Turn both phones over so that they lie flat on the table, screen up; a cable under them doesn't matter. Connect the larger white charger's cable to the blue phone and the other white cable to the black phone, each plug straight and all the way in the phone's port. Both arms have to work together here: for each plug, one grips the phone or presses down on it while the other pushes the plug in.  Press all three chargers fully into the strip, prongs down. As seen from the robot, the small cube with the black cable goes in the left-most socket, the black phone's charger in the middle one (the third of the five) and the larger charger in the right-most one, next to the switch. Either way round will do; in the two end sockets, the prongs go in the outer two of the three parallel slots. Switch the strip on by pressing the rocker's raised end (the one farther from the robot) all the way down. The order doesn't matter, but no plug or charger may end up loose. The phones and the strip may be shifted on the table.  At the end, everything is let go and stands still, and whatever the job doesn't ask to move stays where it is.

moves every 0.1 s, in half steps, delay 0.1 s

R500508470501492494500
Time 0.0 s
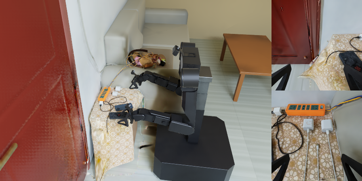C535 R490790687423563509515504599099e601785682 L473786575407534513514500599099e590785547

R495508446503484492500
R492508443503482494500
R494510438501484492500
R493516434502482488500
R490510439501484492500
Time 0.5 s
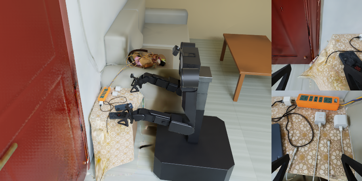C535 R491793676428569501503501600099e600786682 L473786575407534513514500599099e590785547

R486506441503484492500
R490510437503482490500
R488506439501482492500
R488506441501484492495
R489508445503484492495
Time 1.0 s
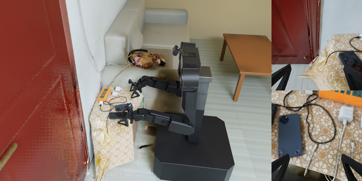C535 R491797661435576492488501599098e595786679 L473786575407534513514500599099e590785547

R488506441503484494500
R489502463501490496500e475496507
R490502473501492496500e475496511
R491500475502492498500
R491502481502492498500
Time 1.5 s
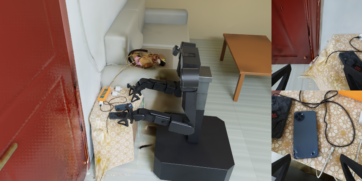C535 R490799650441579486478501598094e590786677 L473786575407534513514500599099e590785547

R494504483501494496500
R492500485502494498500
R490498485502494498500e478494515
R492498483e478494515
R490496485502494500500
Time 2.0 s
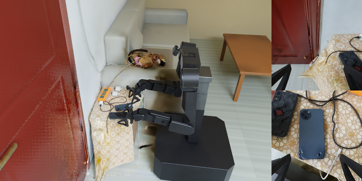C535 R490800645444581483474501596094e588785677 L473786575407534513514500599099e590785547

R494502497
R492502503
R493498505
R493496507
R491496507
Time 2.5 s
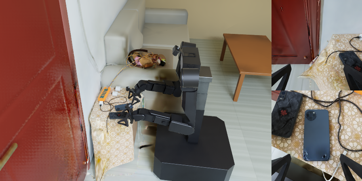C535 R490801642445582483472502596094e587785678 L473786575407534513514500599099e590785547

R491496507
R493496507
R495496507
R499500504
hold
hold
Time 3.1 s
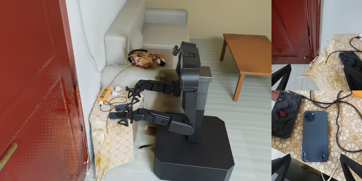C535 R489800643445582483472501596094e586785678 L473786575407534513514500599099e590785547

hold
R483524494
R468550488
R476548487
R484542486
R480534485
R482526484
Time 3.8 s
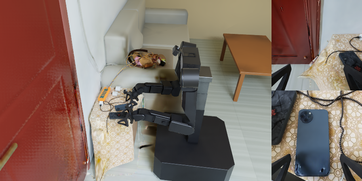C535 R484809643445582484472500596094e583784679 L473786575407534513514500599099e590785547

R490514483e484496500
R496504484e488496504
R498506486
R500504498
R500504500
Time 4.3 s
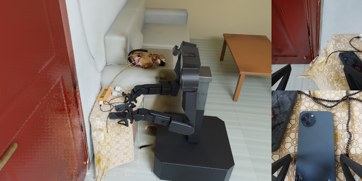C535 R482812640445582483471500596094e580784679 L473786575407534513514500599099e590785547

R500504500500502498462
R500504500500502498462
R502502498500500498476
R503502496500500498486
R502504498500500500486
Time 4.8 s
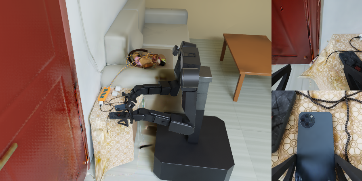C535 R481812641445582484472500596071e579784679 L473786575407534513514500599099e590785547

R502504498500500500486
R501484496496500499490 L496498515513504494500
R499462496492502497490 L492494531526510486500
R491454495476506499490 L484486534532510486500
R477448495464510505490e494498503 L476476535533508490500
R471446496461512507490e492498499 L479482539533508490500
R469442496463510507490 L481492541534508485500
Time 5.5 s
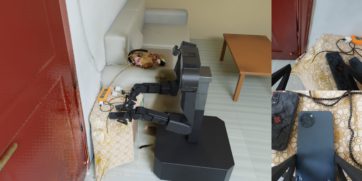C535 R482809638450581471475519595071e579784679 L472785583413540530522475594099e586785549

R469446506462512505490 L481496539534508483500
R469444496460512505490 L479492539534510485500
R470448490460512505490 L481492539534510485500
R472452490458512504490e489498489 L481494539532508484500
R471454496460512503490e487498496 L481492541534508483500
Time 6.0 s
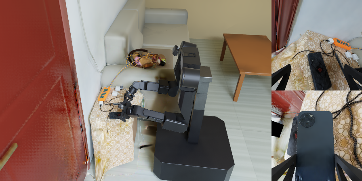C535 R478800636447568449484551585071e579784676 L469783592423540550524446580099e580786554

R472458502464510503490 L481490543534510485500e465498513
R473458506462512501490 L481494539534508485500e465496509
R471458498460512501490 L483498539530510484500
R473454492458512502490e488498487 L481498539530512482500
R473454495460512501490e489498493 L479492543534512483500
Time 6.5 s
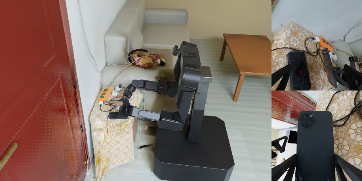C535 R474793635444549433491577563071e578784673 L467781601434532568521422558099e573786558

R476460499466510502490 L479490543534510483495
R474458503462512501490 L483494543534508483495e469494512
R473456497460512501490 L483494543534508483500e469494506
R473454494460512501490e490498487 L485500542528514484500
R475456495462512501490e490498499 L483496537528512484500
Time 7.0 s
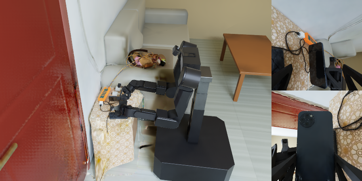C535 R470786633439525425498594533071e577784670 L464778611444518581514406530095e567785562

R482468498474506501490 L482496533526508486500
R486472498478506503490 L486494532525506489500
R486478504486506504490 L491498521513504492500e483496492
R486474502486506504490e494498513 L490496515511502494500e483494482
R488470498484504504490e492496519 L494498515507506495500
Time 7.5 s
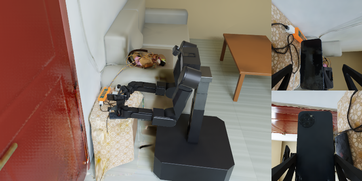C535 R467782632435510425501599513071e576784669 L462777618450506587506401510095e563784565

R491476495490500503490 L489500508509504493500
R489476506486506502490 L487496510511504494500
R487474506486506502490 L488494514513504494500
R489476508488506504490e492496519 L489498510509502495500e482494486
R490478501493504505490e493496521 L493496511506502497500e486496486
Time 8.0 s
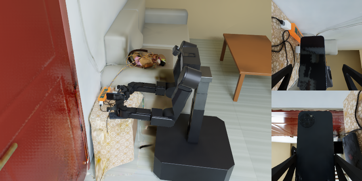C535 R466779632433502426502600500071e576784670 L461777620453500588501400501095e560783564

R497488496504498503490 L499502506
R493486509 L491502491
R495484507 L491502491
R495484507503500506490 L491500493
R495486507 L493500495
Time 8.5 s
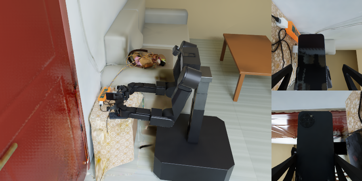C535 R465779631433500426502600498071e575783671 L461776622454499589501400500095e559783563

R497488504
R500492500
R502496500
hold
hold
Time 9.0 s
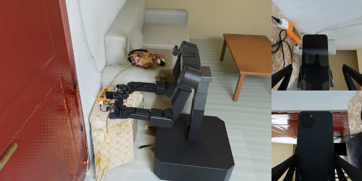C535 R465777632432500426501600499071e575783672 L460776621454500589500400500095e558782563

hold
L488504520
L481508537500502498500
L478508547
L486506546503504496500
L494504547503502496500e481492509
L498502545e484494502
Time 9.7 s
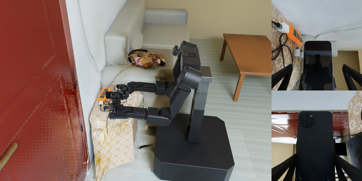C535 R465777631432500426501600499071e575783672 L455778625454501589499400501095e553780564

L503500536
L494500519
L494498517
L496498519
L499498520e489494493
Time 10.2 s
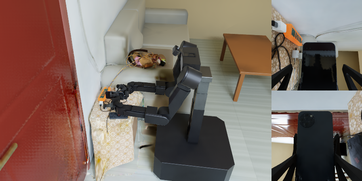C535 R465777631432500426500600499071e575783672 L454778630455502589499400501095e550779564

L501498520e487494492
L502502516
L499502504
hold
hold
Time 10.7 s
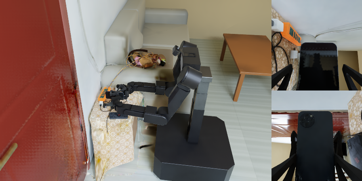C535 R465777631432500426500600499071e575783672 L453778634455501589498400500095e548778564

L500498502502500500462e492496489
L500498502502500500462e492496489
L500504502498502502476
L500502500498500500486
L498504500498500500486
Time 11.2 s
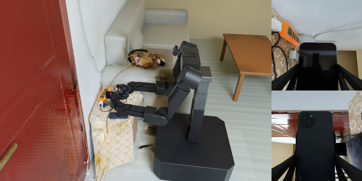C535 R465777632432499426500600499071e575783672 L453778634455500590499400499071e548778563

L500502500498500500486
hold
hold
hold
hold
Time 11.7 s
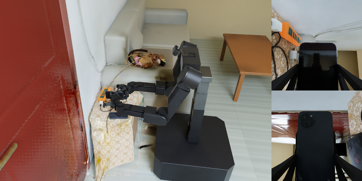C535 R464777632432500426500600499071e575783672 L453778634455500590499400499071e547778562

hold
R500498498500500500521
R500498498500500500521
R500500500500500500517
R498504500 L501492504
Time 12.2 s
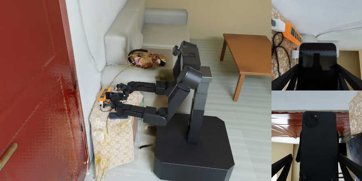C535 R465776632433499426500600499090e575783672 L453779634456502590498400502071e547778562

R498504500 L501492504
R500506500 L501492504
R500504500 L503494506
R519502522 L500496502
R538500545
R544500559
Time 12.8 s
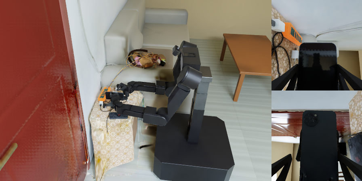C535 R466776632434500425500600500090e576783673 L453779633456502590498400501071e547778562

R536496574500514500500 L505508507488502504490
R526482575498524500500e550506526 L510518513473502508490
R518474558498520502500e537504521 L511514511475504507490
R514474561503520504500 L511500507477504511490e488492473
R507470570500528502500 L508512499467502510490e486490468
